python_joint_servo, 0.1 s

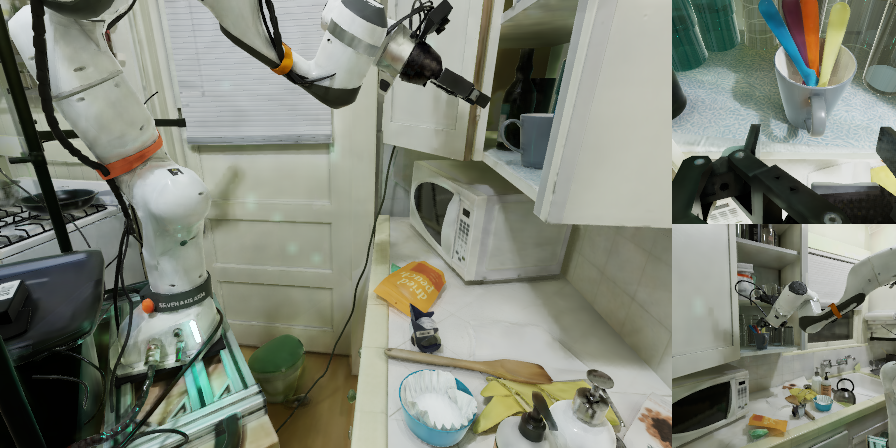R joints 14 -23 -29 -131 -78 153 -101, 585 -213 485, 69 -54 -48, -62 -79 -1, 88. Camera -11 -688 512, 45 81 -37, 87 -49 -1
arm.servo_j([0.245, -0.395, -0.513, -2.280, -1.364, 2.674, -1.759])
arm.gripper.move(0.088)

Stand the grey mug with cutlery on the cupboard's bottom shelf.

arm.servo_j([0.247, -0.551, -0.457, -2.379, -1.304, 2.559, -1.849])
